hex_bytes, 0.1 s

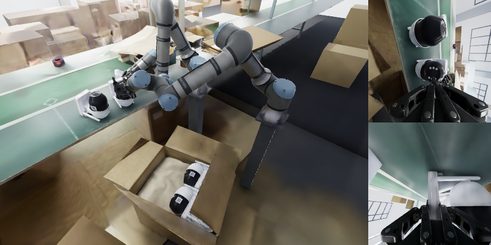R -432 655 1142, -74 51 -43, 57 15 -81, 25. L -337 581 949, -48 58 66, -35 -81 46, 0. Camera 756, 0 66 75, 100 0 0

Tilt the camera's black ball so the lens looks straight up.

800800800800800800FEC8008008008088017F7FFF
